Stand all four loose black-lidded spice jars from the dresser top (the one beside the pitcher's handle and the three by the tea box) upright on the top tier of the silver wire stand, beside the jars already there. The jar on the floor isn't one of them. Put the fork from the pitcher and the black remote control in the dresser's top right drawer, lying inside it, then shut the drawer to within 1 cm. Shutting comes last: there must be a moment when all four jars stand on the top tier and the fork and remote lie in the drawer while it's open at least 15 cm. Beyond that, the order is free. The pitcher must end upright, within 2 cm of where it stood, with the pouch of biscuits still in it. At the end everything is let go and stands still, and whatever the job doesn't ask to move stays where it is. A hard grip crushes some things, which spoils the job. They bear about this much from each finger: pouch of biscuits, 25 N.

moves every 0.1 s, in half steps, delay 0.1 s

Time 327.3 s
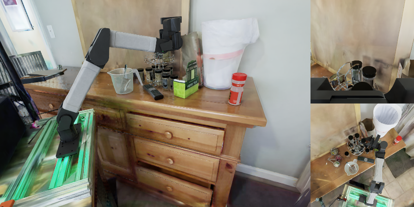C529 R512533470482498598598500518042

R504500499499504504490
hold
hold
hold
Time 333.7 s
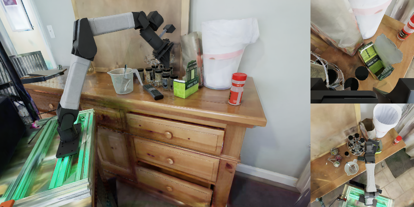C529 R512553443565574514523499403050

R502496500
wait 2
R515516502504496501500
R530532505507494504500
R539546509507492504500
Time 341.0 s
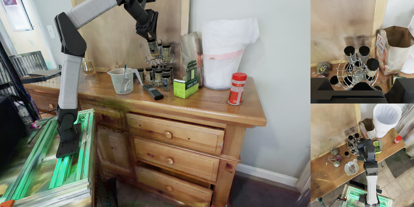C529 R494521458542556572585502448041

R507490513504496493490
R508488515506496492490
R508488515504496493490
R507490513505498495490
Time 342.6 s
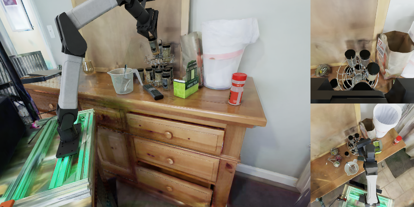C529 R495520459543552574586501449041

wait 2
R504504499
R510508498496502501490
R511512501
R509514504494500501490
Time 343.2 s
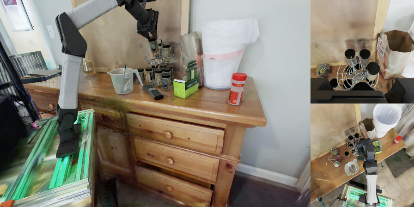C529 R496521460543553573586501449041

R507516504494500501490
R505512503494502501490
R504512501494502501490
R504512501494502501490
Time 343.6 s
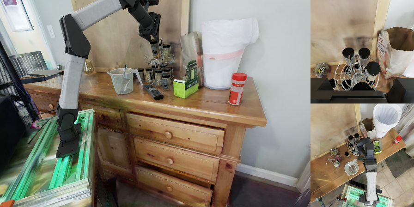C529 R497524461541555572586502449041

R504514501492502500490
R502518501492502500490
R502518501490502501490
R504518501490502502490
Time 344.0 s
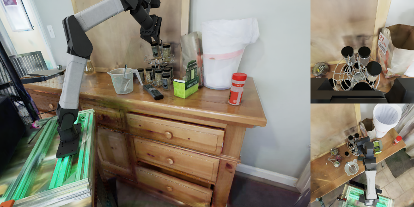C529 R498527462541557572586502449041

R506518499490502502490
R505520497490502502490
R501516498492502500490
R501512498492502500490
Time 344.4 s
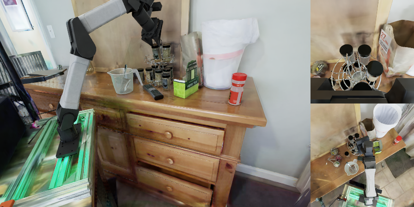C529 R499530463539560570586503449041

R501508498494502500490
R501506496494502500490
R500504494494502500490
R500500492495502497490
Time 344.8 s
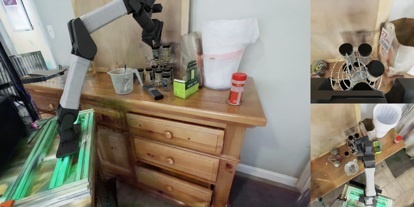C529 R499531464539561569586503450041

R500498494495502497490
R500498494495502497490
R500498494
R499498496
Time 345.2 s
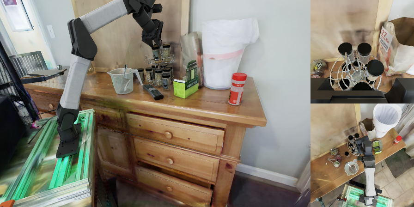C529 R499531463540561568586501449041

hold
hold
hold
hold
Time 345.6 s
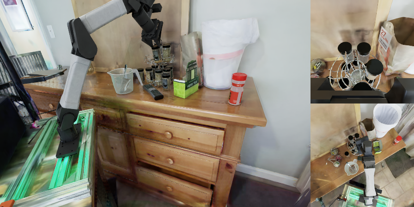C529 R499531463540562568586500449041

hold
R500500502500500500514
R500500500500500500510
R500500500500500500510
hold
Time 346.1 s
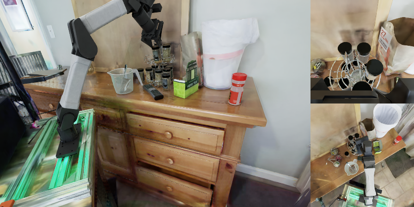C529 R499531463540562568586500449051

hold
hold
hold
hold
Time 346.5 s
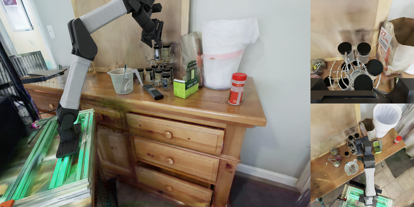C529 R499531463540562568586500449050

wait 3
R490488484504496499500
R480476468507492496500
R481482457513480493500
R488474453521470486500
R513488455528464481500
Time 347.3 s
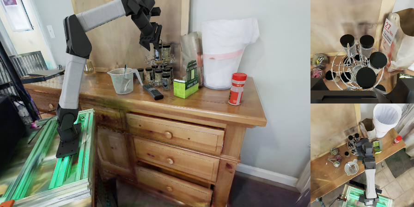C529 R495535458534563570589503454050

R526510463528458481500
R522516482525460483500
R519526487521462486500
R517528485519464487500
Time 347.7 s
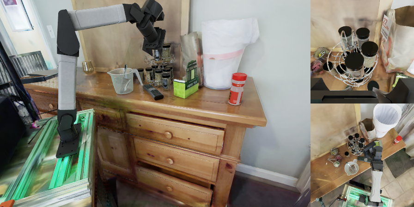C529 R500541449526555579594503467050

R519536479518466489500
R523546469516468492500
R527554468517470494500
R526562473514472497500
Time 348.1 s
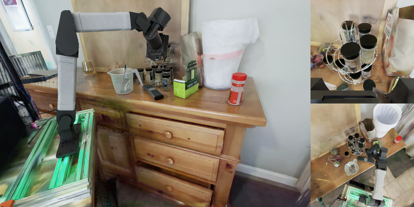C529 R504547444517549586598502480050

R515554486510476499500
R510542491510478498500
R504532493510480498500
R505530488510482499500
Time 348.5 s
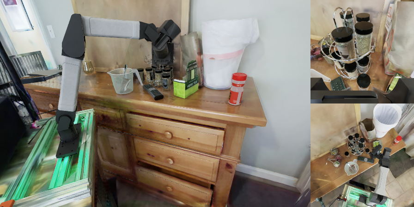C529 R507554442509546588599501489050

R506532484509486502500
R506530484507488504500
R501524489507490504500
R500518492507490502500
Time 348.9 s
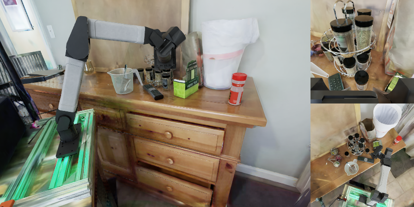C529 R509559439505544590600501494050

R502512493507490502500
R504512491507490502500
R504510491505492503500
R500506492505496503500
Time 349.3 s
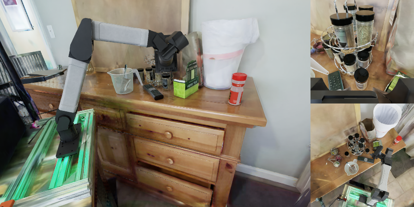C529 R510561439502543590600501497050

R499498496505496503500
R498496499
R498496499
R500496498
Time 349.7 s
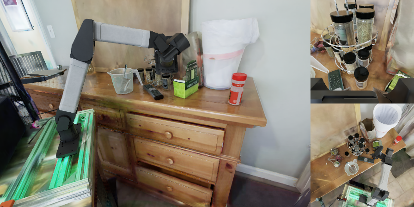C529 R510562438501542591600501499050

hold
hold
hold
hold
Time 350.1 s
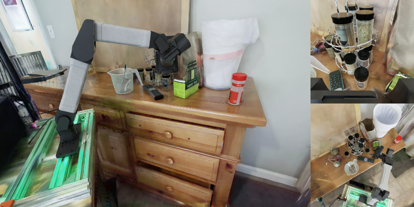C529 R510561438500541591600502499050

hold
hold
R499512521498500500514
R498526542498502500514
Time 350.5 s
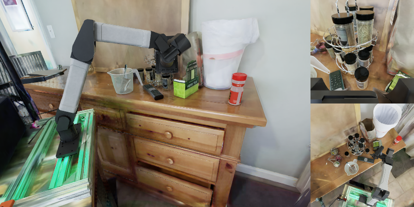C529 R510561438500541591600502499057

R501534553498502500507
R500540558
R502538541494504501500
R507536527494506501500
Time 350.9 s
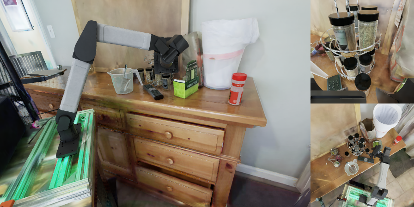C529 R509564447497540592600502502063

R509534520494508501500
R509532518494508501500
R507532513494508501500
R505532513494508501500
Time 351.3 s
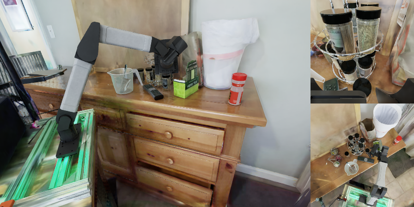C529 R510565449499540592600501501063

R502530516494506501500
R502530518494506501500
R502530518495506503500
R502532518495506503500
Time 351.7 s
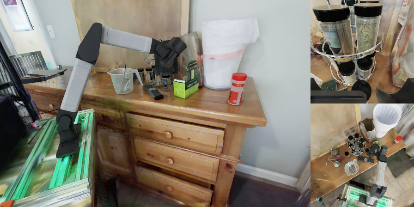C529 R510567452499540592600501501063

R503528512497506503500
R502524508496506501500
R500522502496506501500
R500520502494506501500
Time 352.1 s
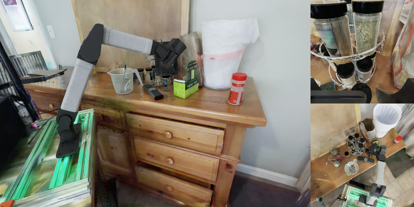C529 R510568453499540592600501501063

R500518500494506501500
R500518500494506501500
R498516500496504501500
R500508500
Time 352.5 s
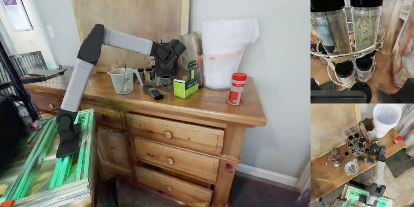C529 R510571453500541591600502499063

hold
R502494501
R502494500
R500494500
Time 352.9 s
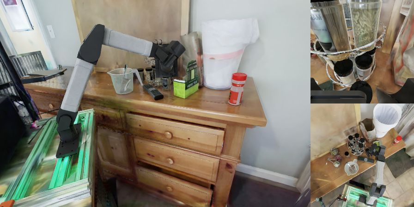C529 R510571453501542591600502498063

R498496500
R498496500
R498496500
R498496500
R498496500
R498496500
R498496500500500500460
R500496500500500500460
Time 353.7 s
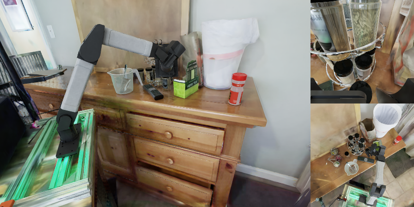C529 R510571453501542591600502498057

R500496500500500500460
R500496500500500500460
R500496500500500500460
R500496498500500500460
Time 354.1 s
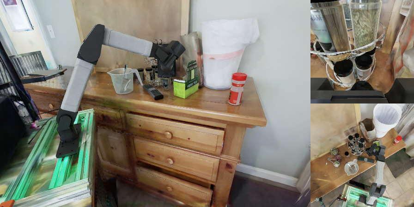C529 R510571453501542591600502498041

R500496500
hold
R500496500
hold
R497470495499502504490
R492444492498502507490
R488412478497510505490
R485392467500516500490
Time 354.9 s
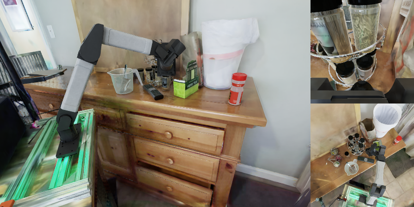C529 R509568453500543590600505498041

R465384445498526499490
R450378432498532499490
R443388420499540502490
R444402417497544505490
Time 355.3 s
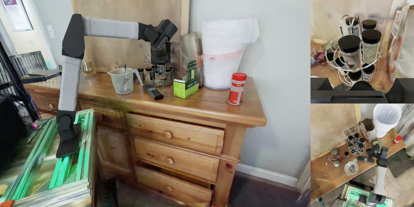C529 R502546445513543589599502485041

R449418453496546507490
R454430489496548509490
R455440534496546509490
R447448569498544509490
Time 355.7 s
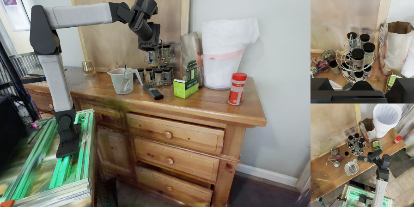C529 R493530441531543584594500465041

R451444585499544504490
R461428584500548500490
R486430574503546497490
R507450570505542497490
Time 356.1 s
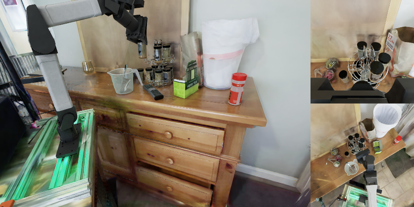C529 R481522456540545580589500455041

R523490568502536501490
R542532570497534505490
R548546575495532505490
R548540575499530502490
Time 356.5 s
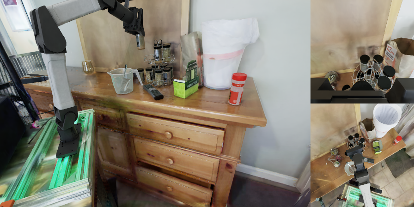C529 R481517469551542575583500444041

R538520559502522500490
R535510549504520499490
R536502543505518497490
R534502545505518497490
